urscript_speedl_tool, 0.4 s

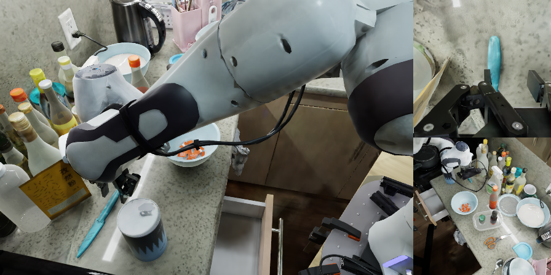R -231 616 362, -12 99 -12, 95 7 -30, 48. Camera 666, 0 74 67, 100 0 0

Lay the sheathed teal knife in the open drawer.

speedl(in_tool([-0.002, 0.000, 0.046, 0.00, 0.00, 0.01]), a=5)
rq_move(117)
